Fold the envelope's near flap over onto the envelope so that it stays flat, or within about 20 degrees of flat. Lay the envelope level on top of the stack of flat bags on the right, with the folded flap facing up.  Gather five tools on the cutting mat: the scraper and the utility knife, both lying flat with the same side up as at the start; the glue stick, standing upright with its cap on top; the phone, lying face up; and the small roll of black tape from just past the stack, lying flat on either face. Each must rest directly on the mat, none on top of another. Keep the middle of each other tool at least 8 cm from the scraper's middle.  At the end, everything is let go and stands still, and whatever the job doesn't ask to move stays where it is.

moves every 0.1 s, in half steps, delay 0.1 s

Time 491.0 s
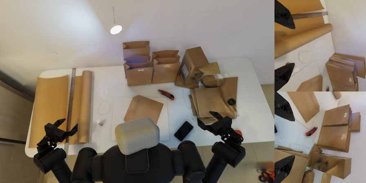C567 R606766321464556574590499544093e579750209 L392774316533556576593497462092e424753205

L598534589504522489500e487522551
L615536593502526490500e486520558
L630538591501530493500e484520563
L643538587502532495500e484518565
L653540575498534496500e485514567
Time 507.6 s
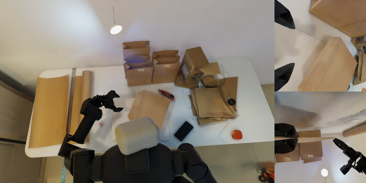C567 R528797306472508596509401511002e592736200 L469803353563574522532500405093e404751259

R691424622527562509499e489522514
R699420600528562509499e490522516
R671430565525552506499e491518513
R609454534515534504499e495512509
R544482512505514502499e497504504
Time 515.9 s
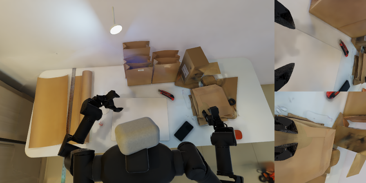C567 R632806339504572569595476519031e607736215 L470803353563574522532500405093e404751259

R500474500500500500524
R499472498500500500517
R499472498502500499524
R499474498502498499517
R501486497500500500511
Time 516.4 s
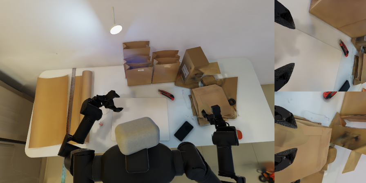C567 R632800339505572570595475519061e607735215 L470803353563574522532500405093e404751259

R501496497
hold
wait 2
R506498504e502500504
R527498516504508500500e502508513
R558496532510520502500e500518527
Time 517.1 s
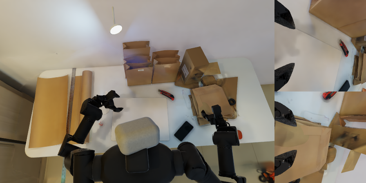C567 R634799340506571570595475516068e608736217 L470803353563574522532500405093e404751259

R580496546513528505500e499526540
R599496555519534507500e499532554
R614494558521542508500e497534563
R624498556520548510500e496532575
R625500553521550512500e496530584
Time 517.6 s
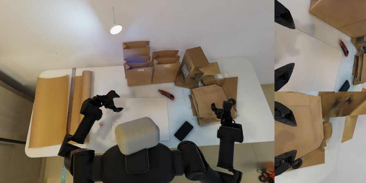C567 R658798351525561575597480484068e607741227 L470803353563574522532500405093e404751259

R624504545520552515500e496524588
R615512536520552519500e495516591
R601516530518552520500e495510591
R585524519515550522500e496502588
R564528518511546523500e497496586
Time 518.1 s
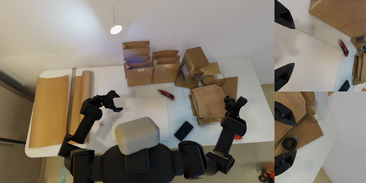C567 R690802360553555564576502435068e606746251 L470803353563574522532500405093e404751259

R548530513509542524500e497490577
R530528512509536523500e496488566
R519526507506528517500e496488553
R508520507504520513500e498490538
R502514504502512508500e499492525
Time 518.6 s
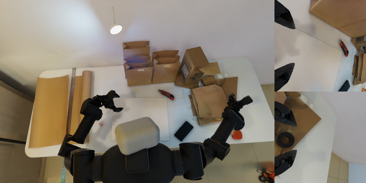C567 R698809361560561551553517417068e605744265 L470803353563574522532500405093e404751259

R500504504e501496511
hold
hold
hold
hold
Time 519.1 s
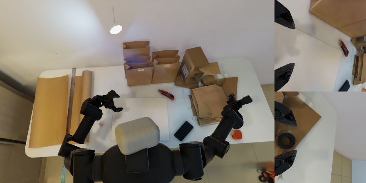C567 R698810362561563549549519415068e605743269 L470803353563574522532500405093e404751259

R499512498498500505500
R496524497497502508500
R495528498497502508500
R494526501499502507500
R496524500498502505500
R496526500498502505500
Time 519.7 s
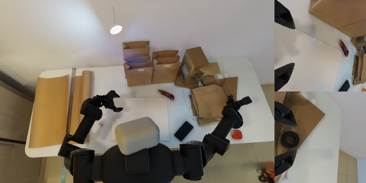C567 R697817361557568546546520414068e606741272 L470803353563574522532500405093e404751259

R495528498497502508500
R495528498497502508500
R498514501
R498516501
R501520502
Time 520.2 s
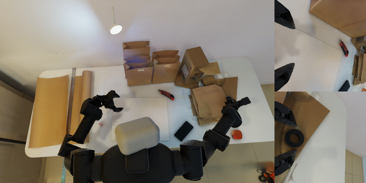C567 R697822361555570545544521413068e606737277 L470803353563574522532500405093e404751259

R496522502
R496516502
R498510501500500500460
R498504501500500500460
R498502501500498500460
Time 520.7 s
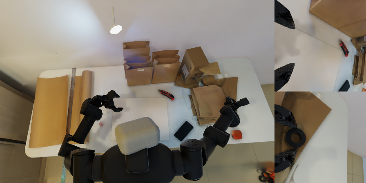C567 R697825361555570545544521413059e606735281 L470803353563574522532500405093e404751259

R497502499500498500460
R499502498498500501460
R499502498500500500460
R500488500
R499478498
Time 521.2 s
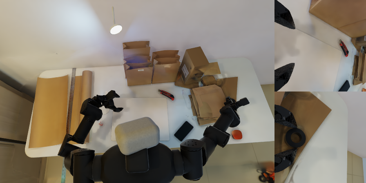C567 R696825361555571545545521413059e606735281 L470803353563574522532500405093e404751259

R502468499
R502476499
R503478501
R502474499
R502468499
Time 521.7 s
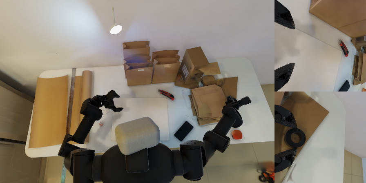C567 R696819361555571545545521413059e606739275 L470803353563574522532500405093e404751259

R502468499
R502470499
R503478501
R503476501
R502472499
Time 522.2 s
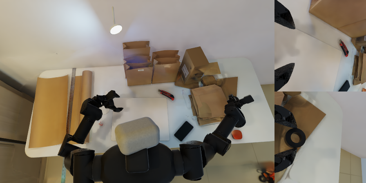C567 R696813361555571545545521413059e607740271 L470803353563574522532500405093e404751259

R504466500
R504470498
R504480500
R502492499
hold
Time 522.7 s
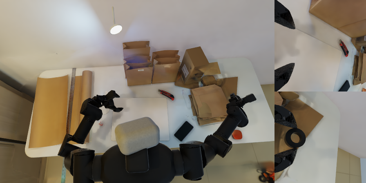C567 R696807361555570545545521413059e607741269 L470803353563574522532500405093e404751259

hold
hold
hold
R495494509499496498490e500498500
R477482531499486494490e500502496
R448466563501472484490e497508488
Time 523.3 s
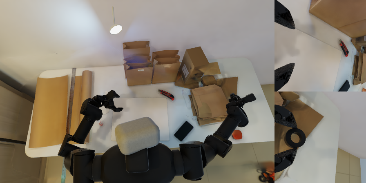C567 R694806363554570547548520415059e607741268 L470803353563574522532500405093e404751259

R407460589501458479490e494514478
R356468602500446478490e492518473
R304480605501438479490e489520468
R255498590501432484490e487520464
R220514563500430491490e488520461
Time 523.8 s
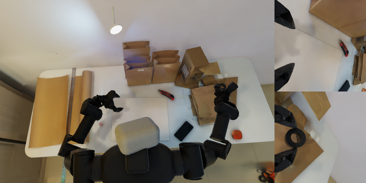C567 R661797386541560569581511443059e605744263 L470803353563574522532500405093e404751259

R206524529499430498490e488518461
R215526496499436503490e489514463
R249524471498446505490e493512466
R303520463499458507490e494508474
R382512472500476504490e497504484
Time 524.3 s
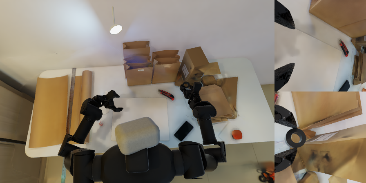C567 R593801389498559581599511494059e603748254 L470803353563574522532500405093e404751259

R454506487499490503490e499502494
R489500496
hold
hold
hold
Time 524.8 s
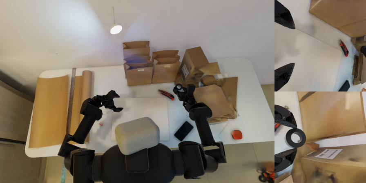C567 R582803387491560580599513502059e602749252 L470803353563574522532500405093e404751259

hold
R427546453490492503490e482514482
R295616358472478511490e449536444
R324600378475482512490e458530454
R361564395480486509490e466520461
R440520453494494501490e484508481
R459516471495494504490
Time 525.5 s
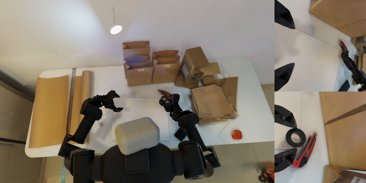C567 R551820364479570568598520510059e595754244 L470803353563574522532500405093e404751259

hold
hold
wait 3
R501510502
R500522500
R498530496
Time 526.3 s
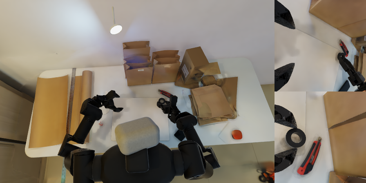C567 R549822362477570567597521511059e594754243 L470803353563574522532500405093e404751259

R494530496
R495518498
R495512498
R498510501
R497508499500500500518
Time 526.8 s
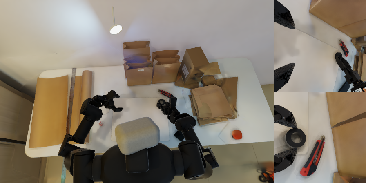C567 R549827362477571567597521511059e593755243 L470803353563574522532500405093e404751259

R496504500500500500518
R495502498500500500516
R496502497500500500507
hold
R496502497
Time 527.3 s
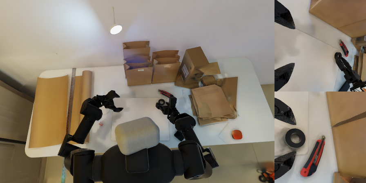C567 R548827362478570567597521511076e593755243 L470803353563574522532500405093e404751259

hold
hold
R499488498
R499476498
R502468504
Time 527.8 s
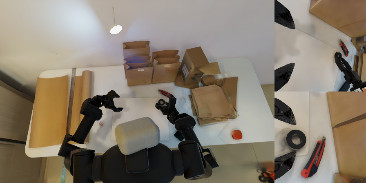C567 R547825362477571567597521511076e593755243 L470803353563574522532500405093e404751259

R504474505
R504474503500500500517
R504472500500500500517
R504468503502500499513
R503470501500500500505
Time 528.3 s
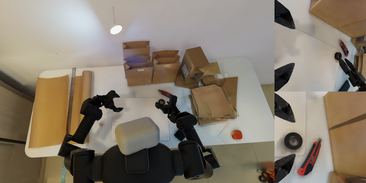C567 R548819362477571567597521511092e594754243 L470803353563574522532500405093e404751259

R501482502
R504492505
R504498503
R504498503
R504498503
hold
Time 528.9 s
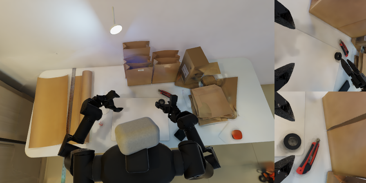C567 R548817362477571567597521511093e595754242 L470803353563574522532500405093e404751259

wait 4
R505502496500504500500e500500491
R519506480499512498500e500498471
R539512452499524498500e499494443
R560518425496536497500e500486416
R579524396491546495500e499478401
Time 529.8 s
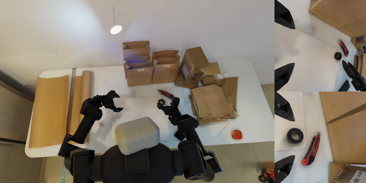C567 R555817357488571570598519498093e595753236 L470803353563574522532500405093e404751259

R594522376488554494500e498466393
R601518354483556493500e498456393
R603512340479556492500e497448397
R597504341479554492500e496442409
R582498352480546492500e497444424
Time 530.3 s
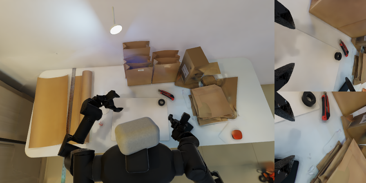C567 R581820324526578557585509448093e594744211 L470803353563574522532500405093e404751259

R560496379483534493500e497454442
R534496422488520497500e497470466
R511498468496508500500e499488485
R504498494
hold
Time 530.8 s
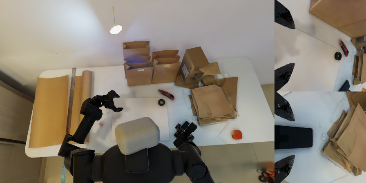C567 R593819304540582542572500430093e594735200 L470803353563574522532500405093e404751259

R498500496
R498500496
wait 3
R497512499
R495524498
R494530496
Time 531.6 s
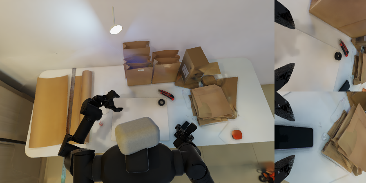C567 R592822303540582542572500431093e593736200 L470803353563574522532500405093e404751259

R493530499500502500500
R496520500
R496518502
R501522502
R501526502
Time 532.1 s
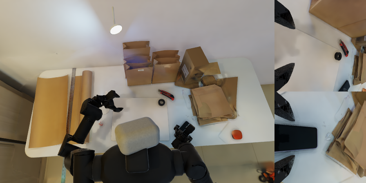C567 R591827302540582541571500430093e591738201 L470803353563574522532500405093e404751259

R501522502
R499518503
R499510503500500500460
R501504502500500500460
R501502502500500500460
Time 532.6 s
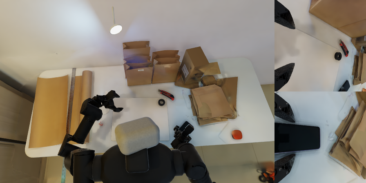C567 R591831302540582541571500430081e590740202 L470803353563574522532500405093e404751259

R501502502500500500460
R501502502500500500460
R501502502500500500460
R500490500
R500476500
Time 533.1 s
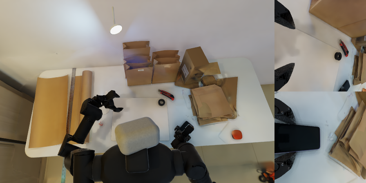C567 R591831303540582541571500430076e590739202 L470803353563574522532500405093e404751259

R503470501
R504468505
R503468501
R504466503
R504476503
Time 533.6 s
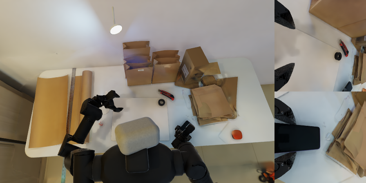C567 R591824302540582541571500430076e591737201 L470803353563574522532500405093e404751259

R504488503
R503496501
R503496501
R503496501
R503496501
R501496502
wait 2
